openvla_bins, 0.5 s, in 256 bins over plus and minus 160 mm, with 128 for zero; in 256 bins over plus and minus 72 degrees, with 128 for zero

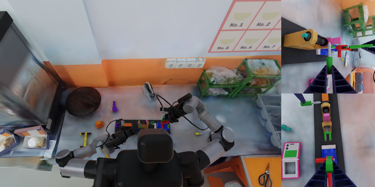R 175 190 1209, -57 42 70, 5 -84 54, 10. L -8 271 1218, 73 -25 64, 49 -47 -74, 11. Camera 1320, 1 -53 -85

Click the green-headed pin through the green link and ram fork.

132 127 128 130 129 124 0 194 146 149 130 147 118 0
